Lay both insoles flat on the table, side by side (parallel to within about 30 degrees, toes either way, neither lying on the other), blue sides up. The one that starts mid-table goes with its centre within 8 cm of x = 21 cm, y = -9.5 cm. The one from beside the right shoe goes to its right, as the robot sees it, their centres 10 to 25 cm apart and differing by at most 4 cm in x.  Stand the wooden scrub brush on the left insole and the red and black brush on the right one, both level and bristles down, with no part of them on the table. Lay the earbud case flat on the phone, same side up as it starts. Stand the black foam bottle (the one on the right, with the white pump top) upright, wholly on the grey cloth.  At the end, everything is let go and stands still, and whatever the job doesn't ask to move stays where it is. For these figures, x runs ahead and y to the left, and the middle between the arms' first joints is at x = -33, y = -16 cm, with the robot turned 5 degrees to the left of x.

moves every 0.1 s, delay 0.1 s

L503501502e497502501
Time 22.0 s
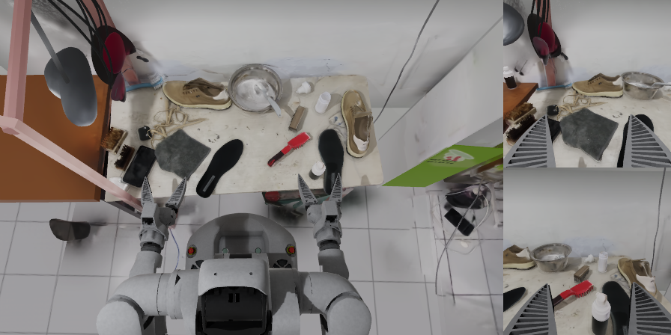C572 R561773336498534594600498503119e542724174 L433778334500535594600497501119e448725172

L510504506500502497500e487509503
L521510511499504494500e473518507
L531515515497507492500e460527513
L541520517495510492500e450532520
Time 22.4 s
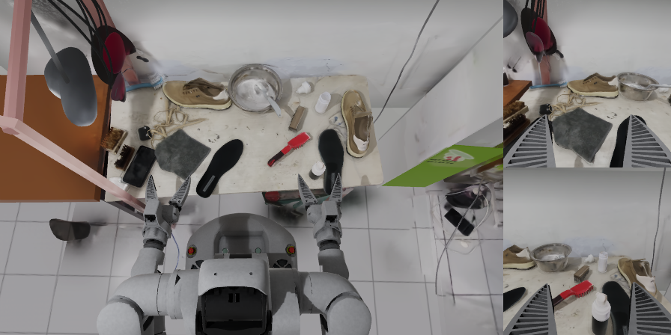C572 R561773336498534594600498503119e542724174 L438780337505535593600491498119e441729174

L546525516494512494500e442534529
L548530512492515498500e436532538
L546535507490517502500e434529547
L537537503489517506500e436522554
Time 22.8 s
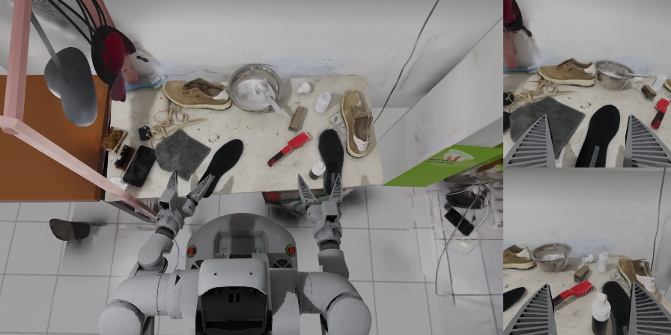C572 R561773336498534594600498503119e542724174 L457791342523544587597481483119e420741185

L524538499489517510500e440514558
L510536497490516514500e446506557
L497532497492513516500e454498553
L489526497494511515500e463494545
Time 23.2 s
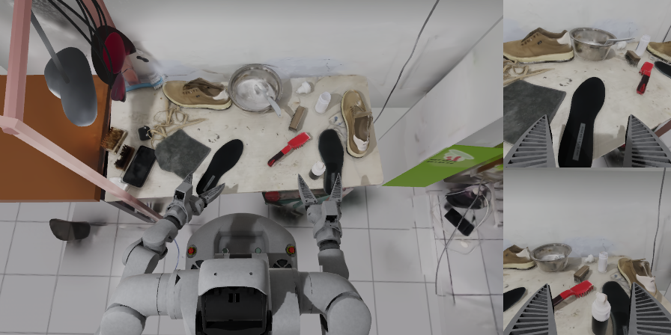C572 R561773336498534594600498503119e542724174 L465806340534560572593489465119e398746205

L487520497495508512500e474492534
L489512499497505508500e484495522
L493504501499502504500e493497510
L497501501
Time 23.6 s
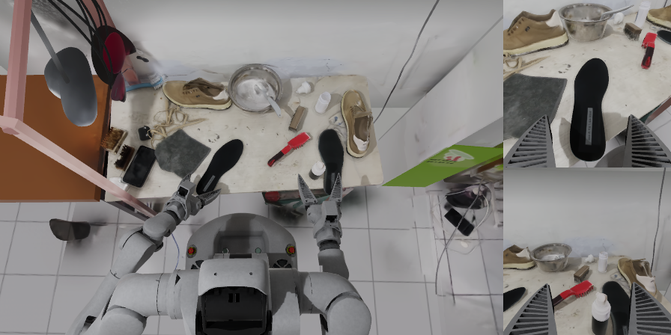C572 R561773336498534594600498503119e542724174 L462813339532569565590499457119e388744217

L498501501
hold
hold
hold
L499503500500500500480
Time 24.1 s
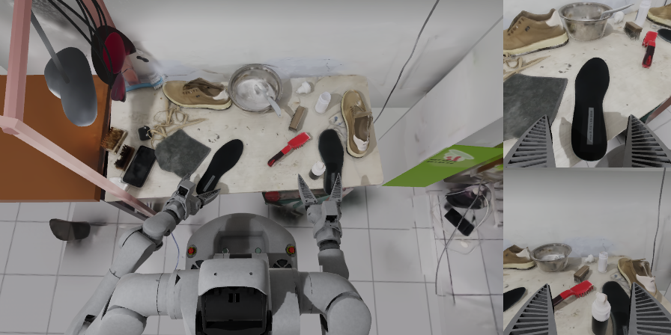C572 R561773336498534594600498503119e542724174 L462813339532569565590500457119e387744218

L500505500500500500480
L501505500500500500492
L502504500
L501504501
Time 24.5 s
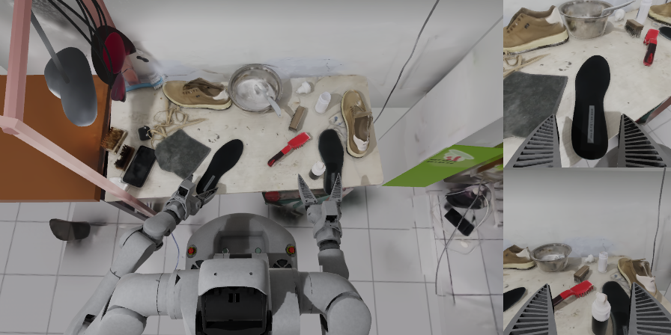C572 R561773336498534594600498503119e542724174 L461815339531569565590500457097e387744218

L501504502
L502504501
L502503501
L502504501e496497503
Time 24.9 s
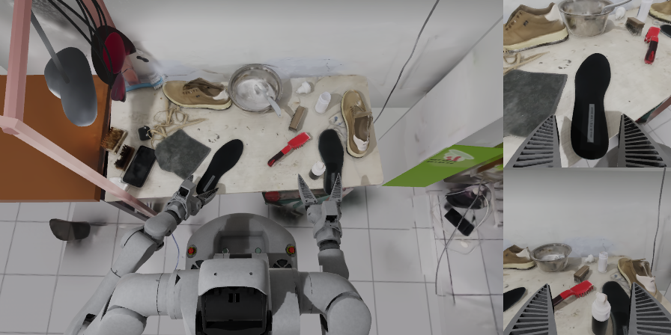C572 R561773336498534594600498503119e542724174 L461817339531570565590500457098e387744218

L502504501501501500500e496497503
L502505501
L502504500
L502504499
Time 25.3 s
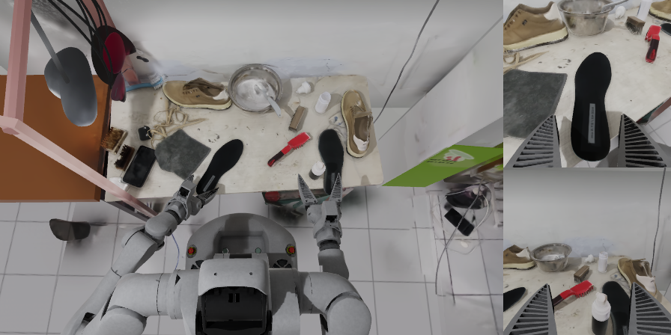C572 R561773336498534594600498503119e542724174 L461819340531569565590500456098e386743219

L503504500
L503506500
L502504500
L502503501500501500500
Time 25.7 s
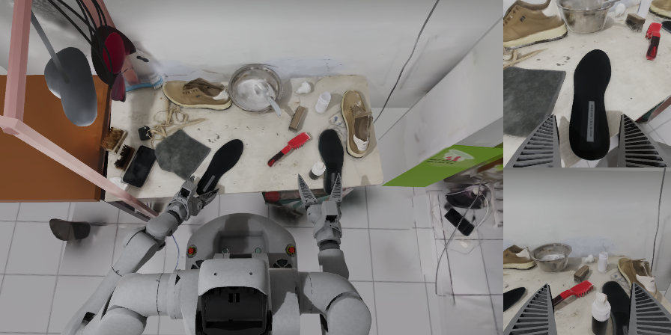C572 R561773336498534594600498503119e542724174 L462821340531569565590500456098e386744219

L502504501
L502505501
L502504501
L502502501
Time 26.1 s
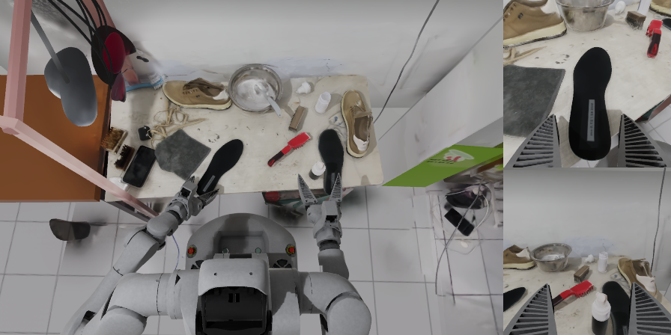C572 R561773336498534594600498503119e542724174 L462823340531570564590500456098e386744220

L502501501
L502500500
L502500500
L502501500
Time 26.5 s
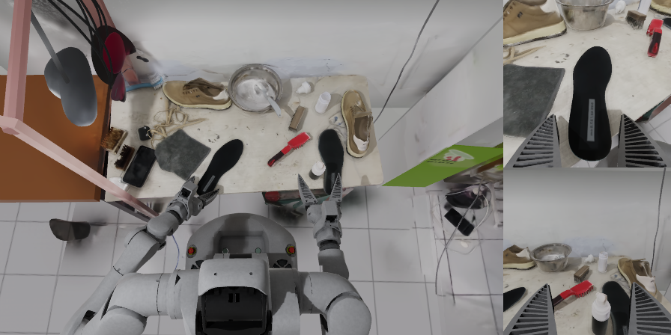C572 R561773336498534594600498503119e542724174 L462823340532570565590500456098e386744220

L502502500
L501502500
hold
L502501500
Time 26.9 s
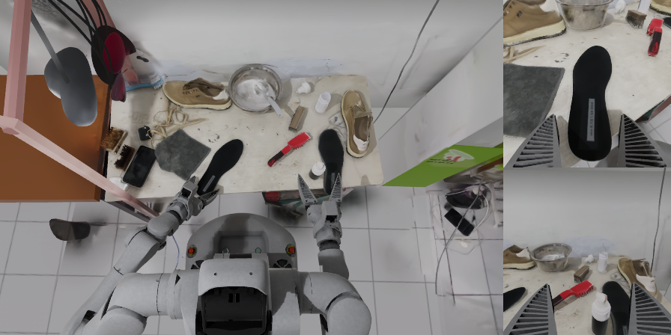C572 R561773336498534594600498503119e542724174 L462824340532570565590500456098e386744220

L502501500
L501501500
hold
L501501500
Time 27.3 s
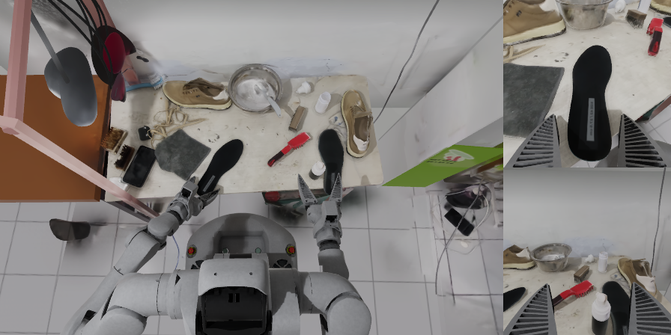C572 R561773336498534594600498503119e542724174 L462824340532569565590500456098e386744220

L501502500
L501502500
L502502500
L502501500
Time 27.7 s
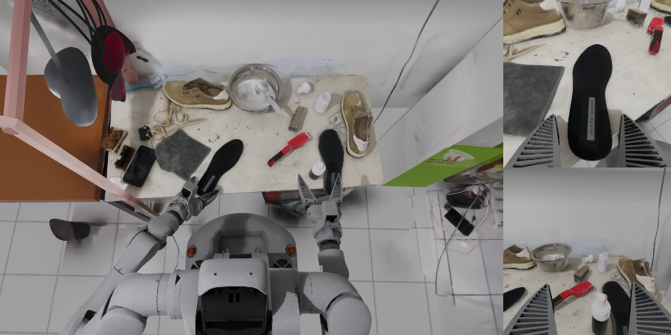C572 R561773336498534594600498503119e542724174 L462825340532570564590500456098e386744221

L501501500
hold
L501501500
L501502499
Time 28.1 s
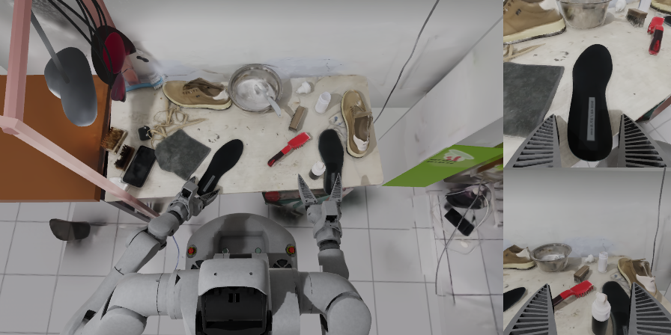C572 R561773336498534594600498503119e542724174 L462825340532569565590500456098e386744221

L501502499
L502502499
L502502499
L501502500
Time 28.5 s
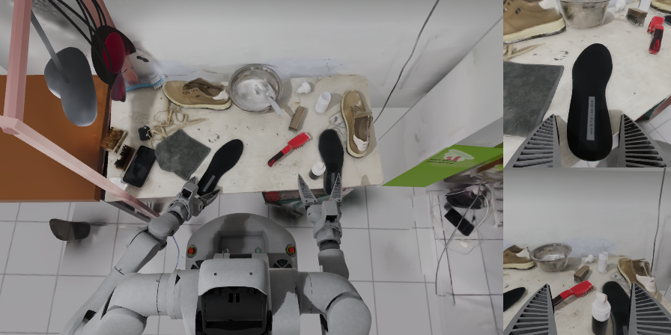C572 R561773336498534594600498503119e542724174 L462826340532569565590500456098e386744221

L501503499
L500500500
hold
hold
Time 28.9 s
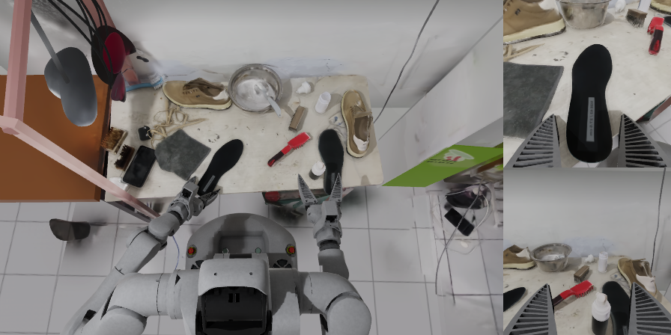C572 R561773336498534594600498503119e542724174 L462826340532569565590500456098e386744221

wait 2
L500499500
L500498500
L501498500
L501498500
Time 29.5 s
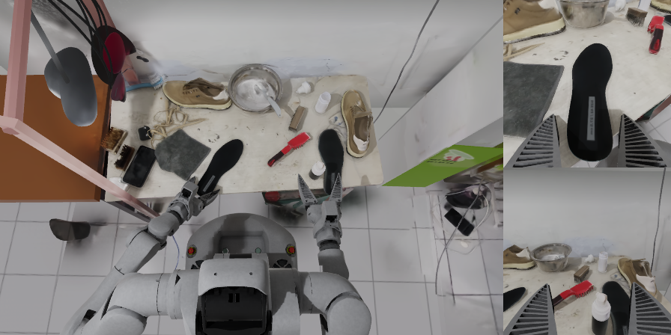C572 R561773336498534594600498503119e542724174 L462826340532570564590500456098e386744221

L501498501
hold
hold
R500500500500500500484 L501498501500500499460
R500500500500500500484 L500498501500500499460
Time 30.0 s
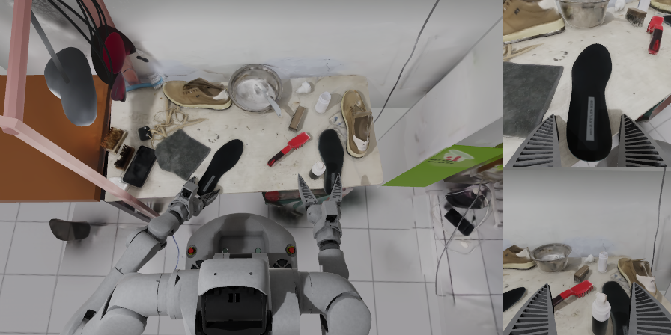C572 R561773336498534594600498503114e542724174 L462825340532570564590500455089e386744221

R500500500500500500493 L500499500500500500460
L501499500500500500467
L501500499500500500468
L501500499500501500469
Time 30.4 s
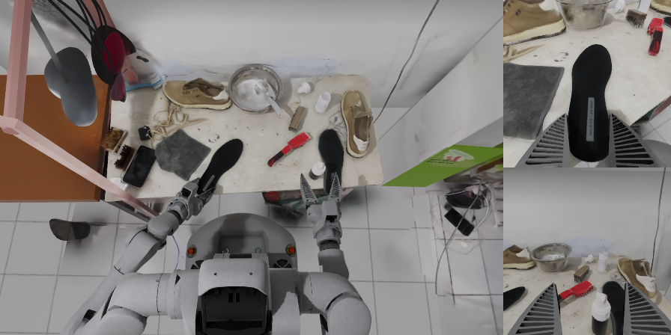C572 R561773336498534594600498503101e542725174 L462825340532569565590500456062e386744221

R495501502499499506500 L501488499499500497469
R490502504498498512500 L501477499499499494490
R484501507497497520500 L509469494496497486490
R480501510496496526500e507538521 L518466488493495478490
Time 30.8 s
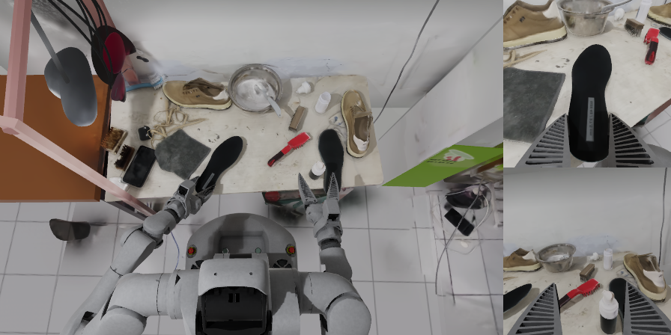C572 R558774336492536593599511505101e542729176 L463818341536568564590493457062e387743218

R478501511495495529500e513547528 L522470486491494474490
R476501511495494529500 L524477485491494473490
R477502511495494529500 L524481488491494472490
R478502512495495530500 L523480491491493472490
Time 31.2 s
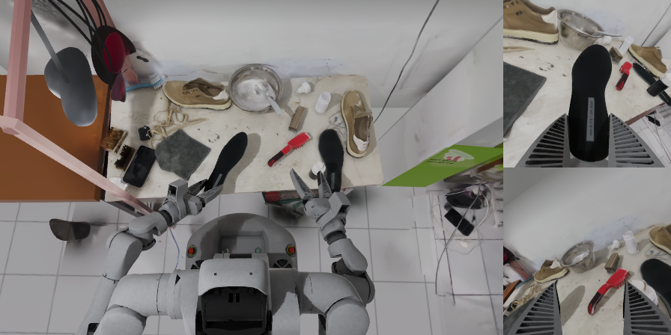C572 R550774339471536589586550508101e546745187 L473806335555558560583457465062e393745209

R478502512496495530500e516535538 L522479499492493472490
R480503512495495529500e520527531 L523480504492493472490
R483506510494495528500 L522480512491493473490
R481505511495495529500 L524479516491493472490
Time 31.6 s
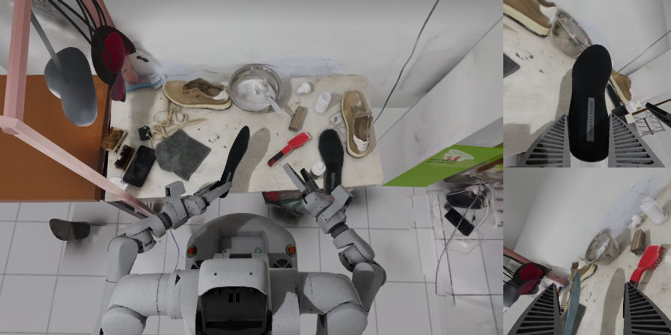C572 R540775343451525583557582509101e550758201 L484797335569539560561424479062e402750205

R480504511495495529500e518513522 L524479522492493472490
R479504511495494529500e522509517 L524480526492494472490
R476509517494495527500 L524480528492494473490
R468510525495496526500 L523481528492494474490
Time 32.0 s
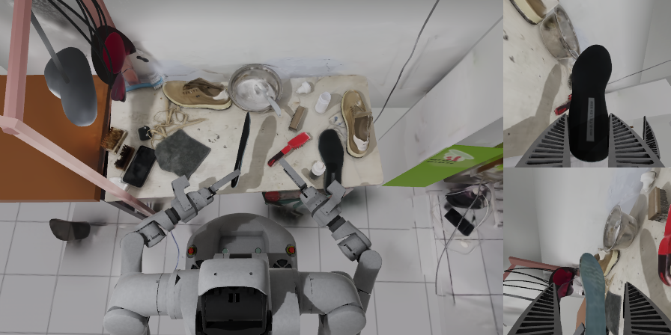C572 R531776346438508578518598504101e555764210 L494789343575517564528404493062e413759210

R460511534497497516500 L519484523494495479490
R457511541499499507500e488511528 L514488519495496484490
R459507537e486507520 L506493511497497491490
R464506529 L501498505499499497490
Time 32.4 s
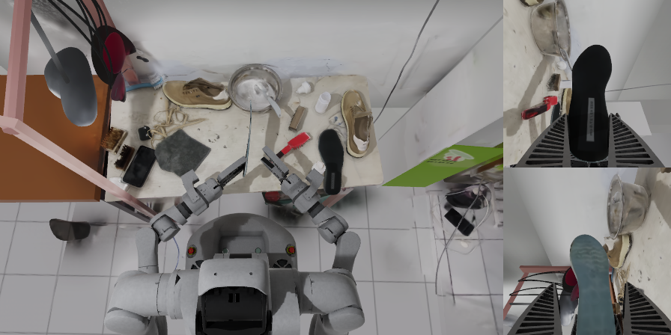C572 R514780358434499575498600500101e551768221 L501782351574502567501400502062e422765215

R469502520
R473500514
R486500508
R497499504
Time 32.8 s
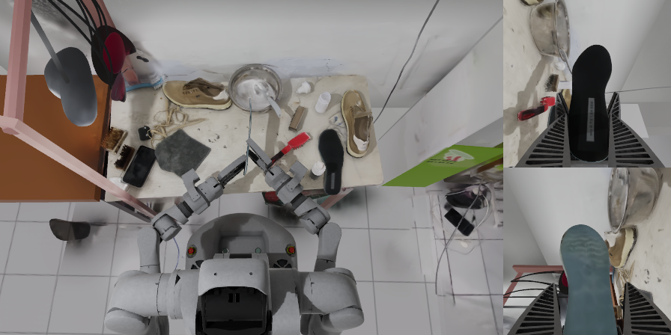C572 R501781365434499575498600500101e545769224 L501782351574501567500400502062e423765216

R501500502
hold
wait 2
R501500501500500499460
R500500501500500499460
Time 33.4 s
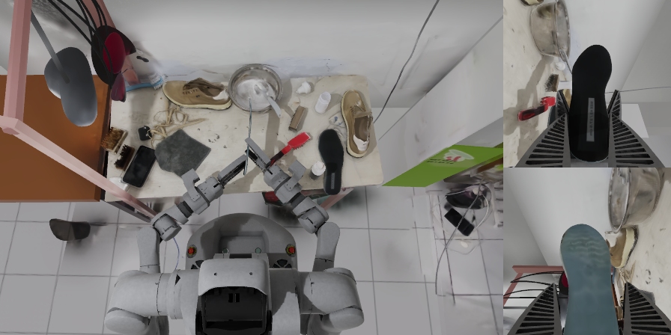C572 R501781365434499575498600500092e544769225 L501782351574501567500400502062e423765216

R500499501500500500460
R500500500500500500460
R500500500500500500460
R500500500500500500460
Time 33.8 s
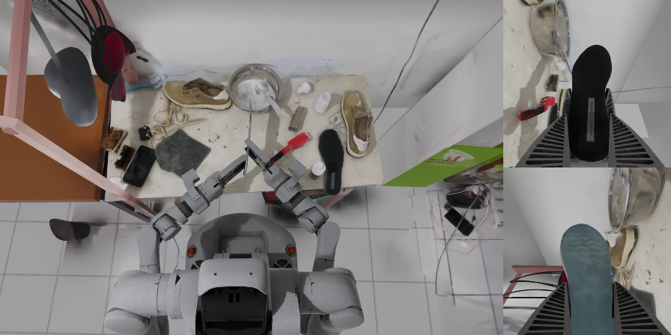C572 R501781365434499575498600500067e544769225 L501782351574501567500400502062e423765216

hold
hold
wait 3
L500500500500500500539
L500500500500500500539
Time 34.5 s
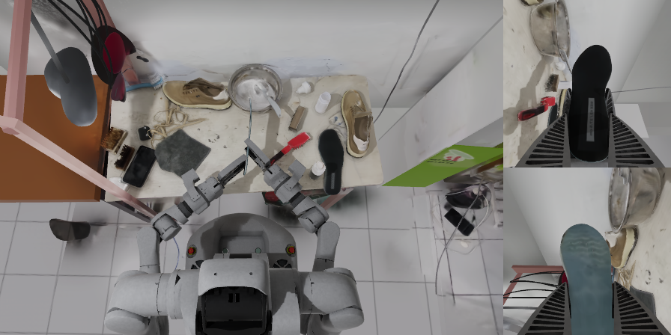C572 R501781366434499575498600500067e544769225 L501782351574501567500400502064e423765216

L500500500500500500533
L500500500500500500507
hold
hold
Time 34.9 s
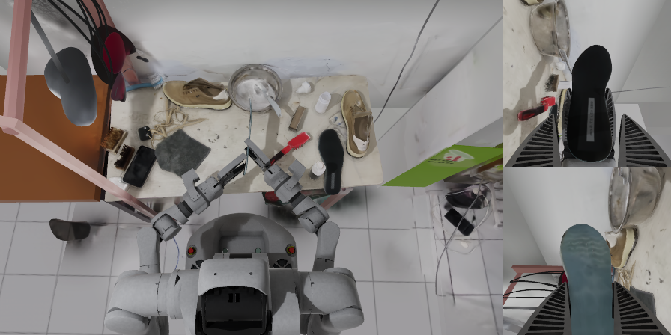C572 R501781366434499575498600500066e544769225 L501782351574501567500400502099e422765215

hold
L488499497
L476498495
R508501499500500494490 L459503498501497507500
R516503499499500488490 L449507503501494514500
R506509497498500479490 L448511513501490521500
